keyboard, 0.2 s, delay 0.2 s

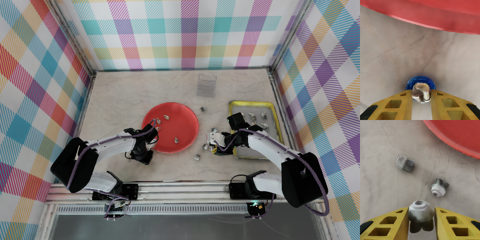R 143 873 353, -58 82 6, 4 -4 100, 23. L -193 927 317, -1 100 -1, 91 0 -42, 17. Camera 946, -2 86 50, 100 2 0

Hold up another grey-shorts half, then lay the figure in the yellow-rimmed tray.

R> a23 r16 w12 i4 e9 j9 x23 L> x17
